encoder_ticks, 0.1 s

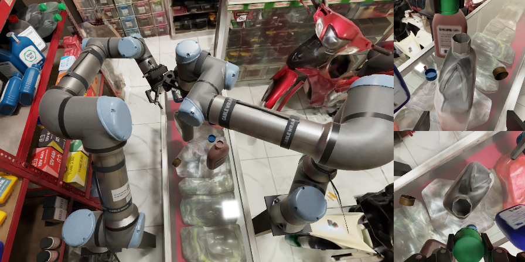R joints -33 -96 -95 -80 90 -4, 402 -23 253, 0 0 -100, 87 -50 0, 34. L joints -97 -125 -70 -119 62 152, 496 70 176, -66 -40 -63, -53 84 3, 87. Camera -113 -11 1025, 47 -3 -88, -9 -100 -2
1669,959,972,1139,3071,2004,34,948,625,1250,694,2750,3773,87

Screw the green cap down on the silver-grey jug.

1669,959,972,1139,3071,2004,0,926,586,1279,676,2747,3817,87
